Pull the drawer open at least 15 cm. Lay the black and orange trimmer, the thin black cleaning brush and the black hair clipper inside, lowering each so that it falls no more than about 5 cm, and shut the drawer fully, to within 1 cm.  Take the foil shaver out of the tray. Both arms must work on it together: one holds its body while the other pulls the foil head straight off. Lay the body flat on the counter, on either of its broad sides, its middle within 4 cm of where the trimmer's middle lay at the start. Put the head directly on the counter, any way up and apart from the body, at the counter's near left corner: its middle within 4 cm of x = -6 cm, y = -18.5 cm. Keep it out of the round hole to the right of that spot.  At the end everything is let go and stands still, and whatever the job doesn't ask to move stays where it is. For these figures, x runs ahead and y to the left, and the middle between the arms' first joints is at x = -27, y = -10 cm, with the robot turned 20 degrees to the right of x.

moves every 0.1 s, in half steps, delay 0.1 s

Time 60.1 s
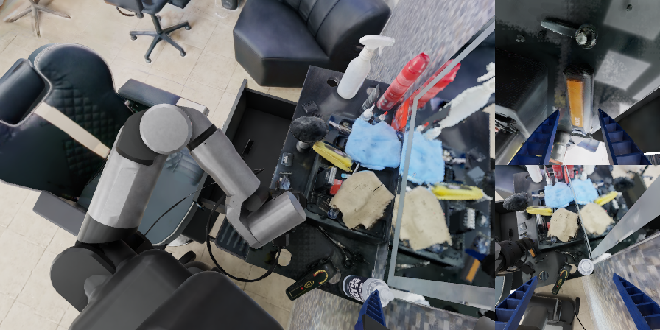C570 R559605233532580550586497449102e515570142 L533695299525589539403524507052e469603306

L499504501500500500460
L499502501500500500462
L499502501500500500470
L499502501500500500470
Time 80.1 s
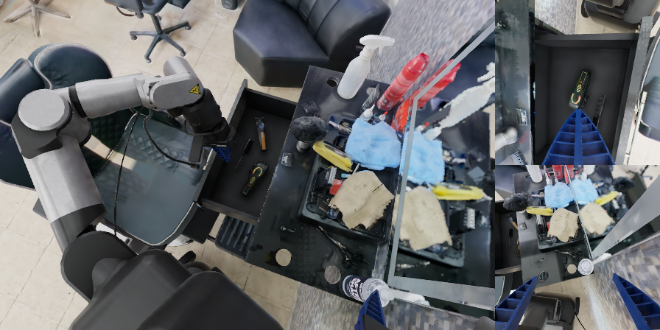C570 R559605233532580550586497449102e515570142 L487689324532587463407537507000e410616316

L443546531442422518500e484526498
L440542542443420516500e484528498
L437542553450420515500e483526497
L439536557457426514500e484524496
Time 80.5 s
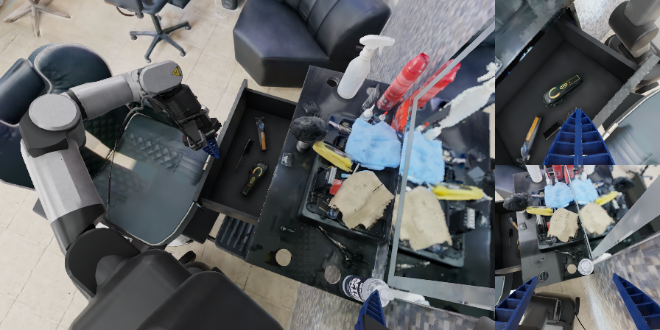C570 R559605233532580550586497449102e515570142 L477696332548574453419518444000e407621316

L440530556466436511500e487520496
L452524545476452507500e490516496
L466516528486472506500e494510497
L484508510494488503500e500506500
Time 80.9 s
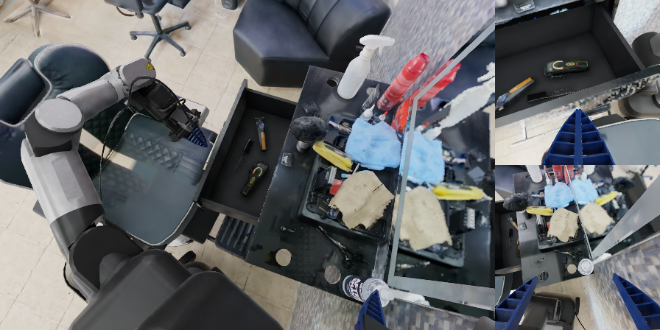C570 R559605233532580550586497449102e515570142 L468700342560569459443501418000e405623315

L496504501
L497504497
hold
hold
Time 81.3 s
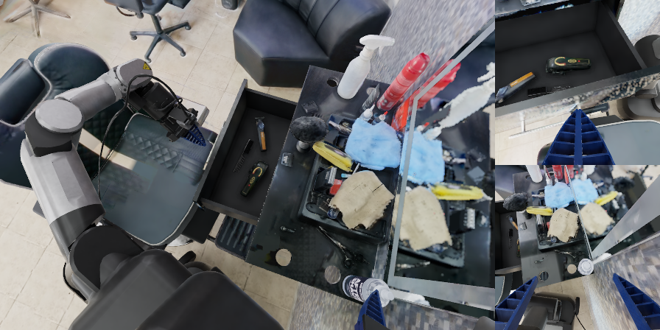C570 R559605233532580550586497449102e515570142 L467701342561568460444501417000e404624315

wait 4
L504510499
L509522497
L511528494
L511528494
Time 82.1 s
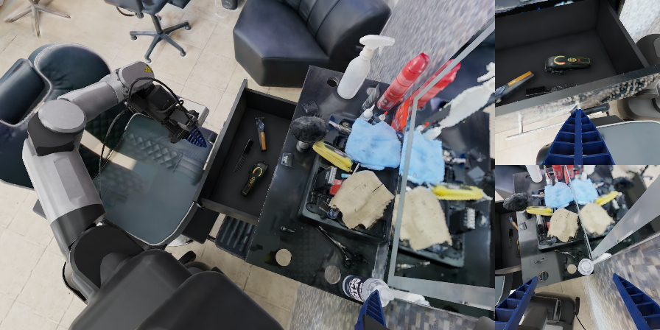C570 R559605233532580550586497449102e515570142 L468704342561569460445501417000e405625316

L513528496
L513528496
L511528494
L511524494
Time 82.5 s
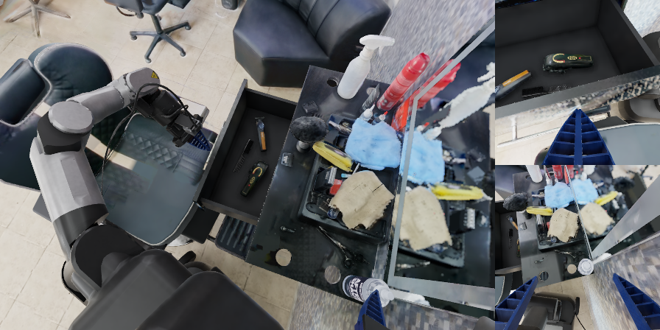C570 R559605233532580550586497449102e515570142 L471710341561569460445501417000e407628317

L517516492
L524510490
L528508489
L531506489
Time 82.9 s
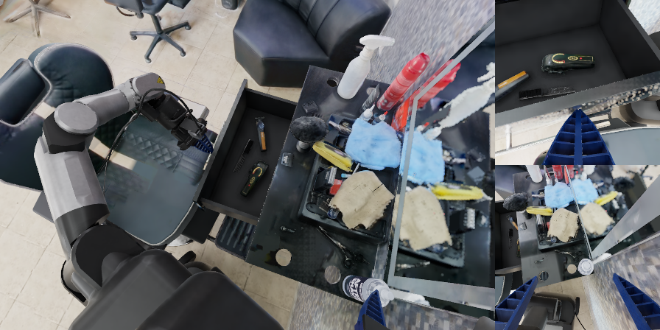C570 R559605233532580550586497449102e515570142 L474713340561569460445500417000e408629317

L533504488
L535504485
L534506486
L526504489
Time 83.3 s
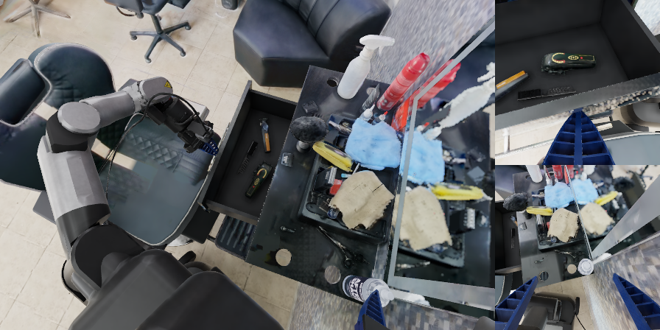C570 R559605233532580550586497449102e515570142 L479714338561569460445500416000e410630318

L528500489
L531498489
L537496486
L535496485
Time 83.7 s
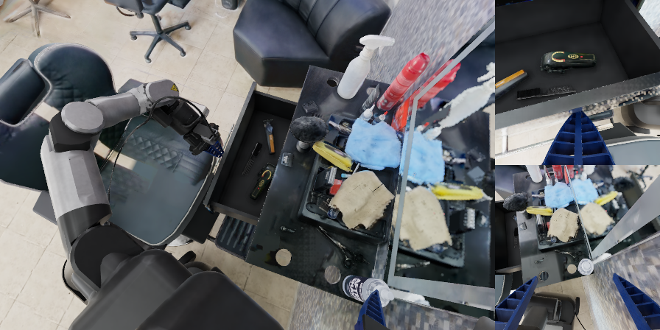C570 R559605233532580550586497449102e515570142 L484715336561569460445500416000e411630318

L535496485
L535496485
L535496485
L530496488
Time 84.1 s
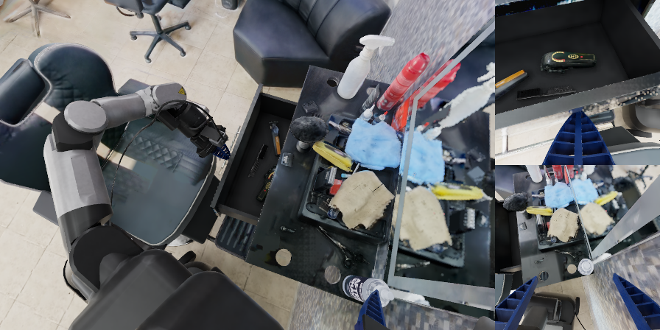C570 R559605233532580550586497449102e515570142 L490714334561569461445500416000e413630319

L530496488
L533498488
L537496486
L537496486
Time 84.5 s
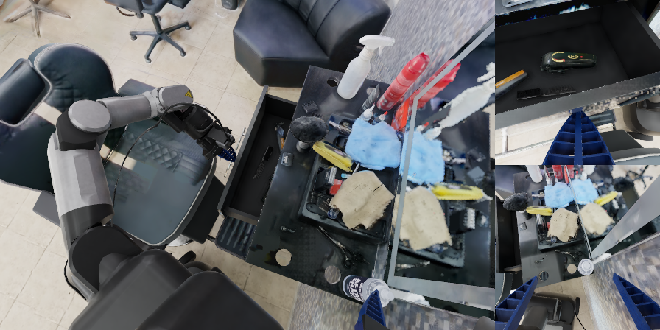C570 R559605233532580550586497449102e515570142 L495715332561569460445500416000e415630319

L534496486
L535496485
L535496485
L531496486
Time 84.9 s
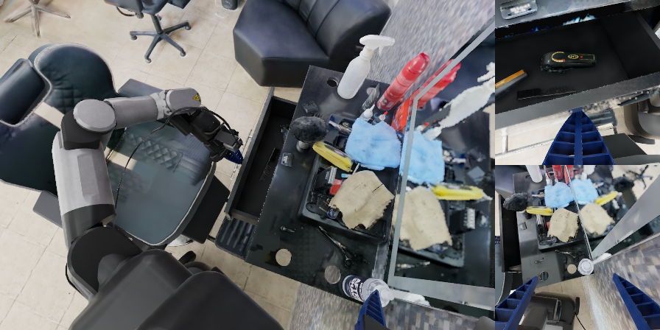C570 R559605233532580550586497449102e515570142 L501714330561569460445500416000e418630320

L530496488
L533496488
L534496486
L535496485
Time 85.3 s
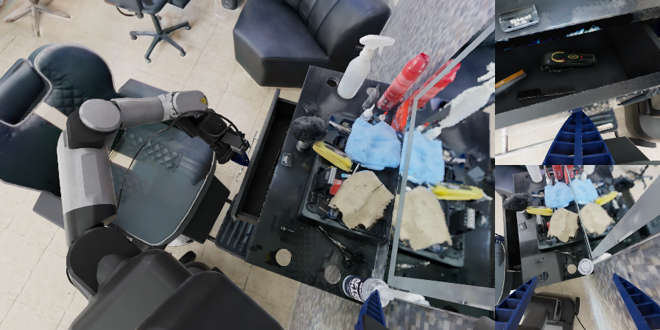C570 R559605233532580550586497449102e515570142 L506714328561569460445500416000e421631321

L534496486
L535496485
L534496486
L530496488
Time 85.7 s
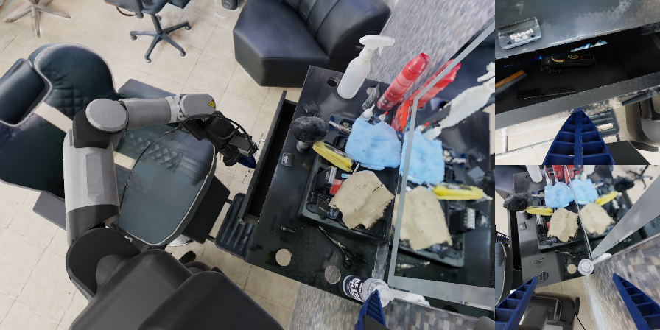C570 R559605233532580550586497449102e515570142 L511714326561569460445500416000e424631321

L530496488
L533496488
L534496486
L534496486
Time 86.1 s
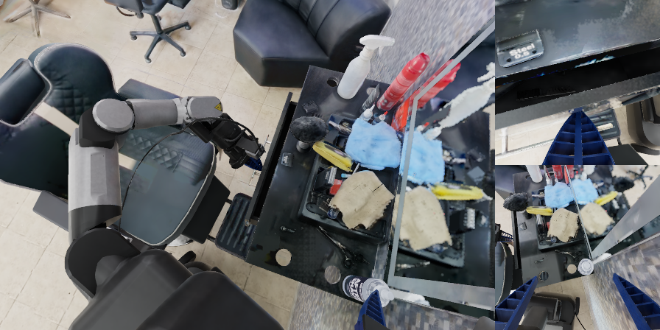C570 R559605233532580550586497449102e515570142 L517714324561569460445500416000e427632322

L534498486
L534498486
L534496486
L528496489
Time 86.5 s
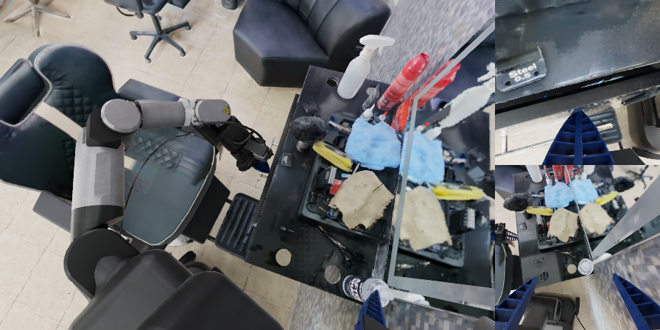C570 R559605233532580550586497449102e515570142 L522714322561569460445500416000e431632322

L526496489
L523496492
L518496493
L514496494
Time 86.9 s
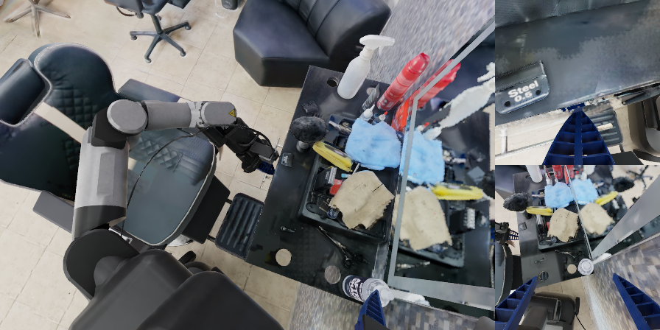C570 R559605233532580550586497449102e515570142 L526714321561569460445500417000e433632322

L499494501
L486492506
L487492504
L470460510497500497540
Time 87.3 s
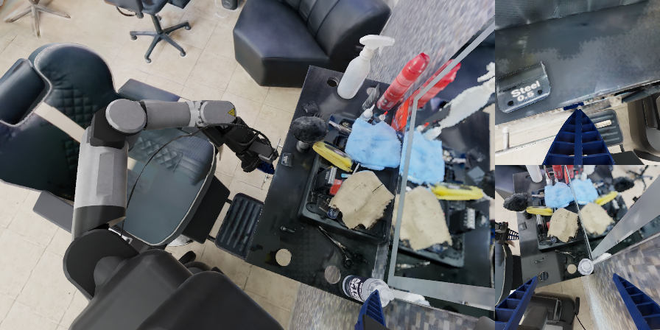C570 R559605233532580550586497449102e515570142 L524713322561569460445501417000e430631322

L450426515494500494540
L450408526492494483540
L463408517488490473540
L465416512485488470531
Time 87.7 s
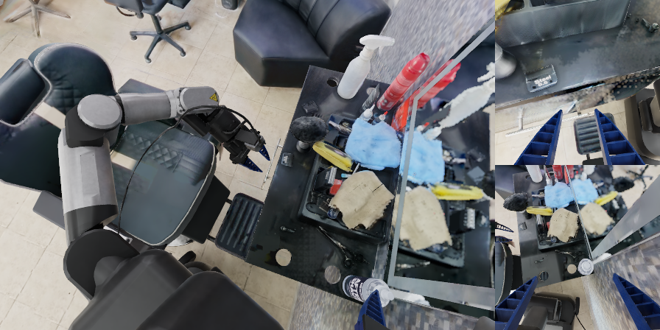C570 R559605233532580550586497449102e515570142 L515697325569558458447501415057e420626320

L467418512486488469517
L480454508492492483505
L493488501
L501498496
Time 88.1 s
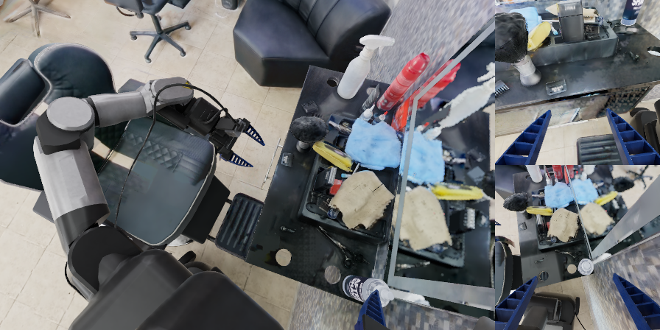C570 R559605233532580550586497449102e515570142 L511687326579546459452502412074e410625318

hold
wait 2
L516498493500500494500e504508501
L553494471496502482500e517530506
L594490444489502466500e532558510
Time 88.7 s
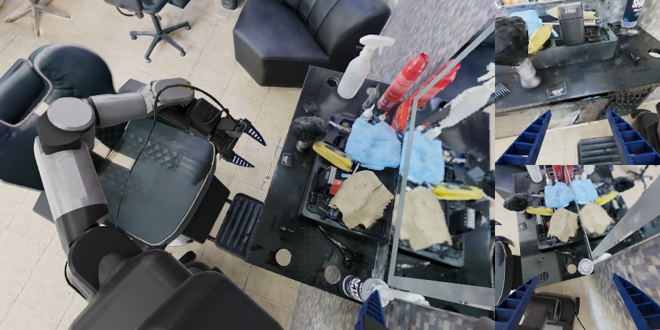C570 R559605233532580550586497449102e515570142 L515686325581541459453505412074e412629318

L619486428483498457500e541582507
L622482428478490457500e541598499
L612478437474482459500e535604488
L589480457473478467500e527598479
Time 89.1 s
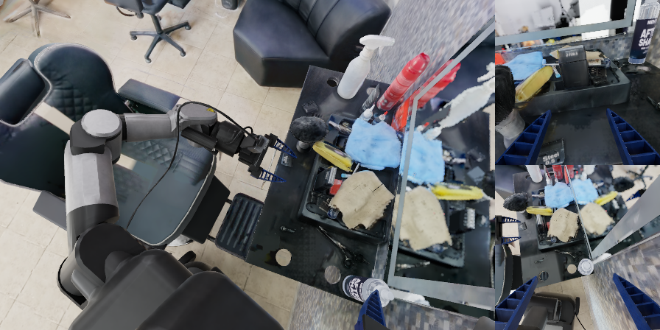C570 R559605233532580550586497449102e515570142 L540681312592509462461507408074e419644318

L562490475476480479500e519580476
L535494488485486487500e511550483
L514498494492494494500e503522492
hold
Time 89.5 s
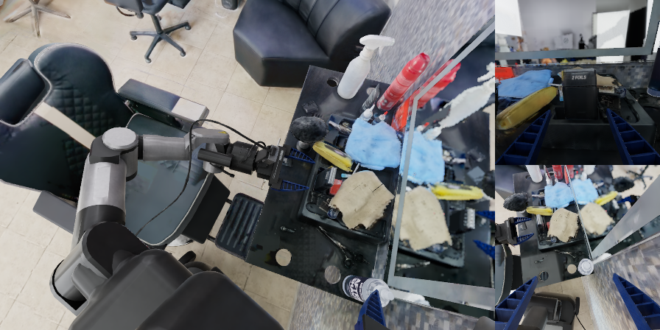C570 R559605233532580550586497449102e515570142 L549680308595495471471500404074e423657315

hold
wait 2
L510500496
L523500492
L528498489
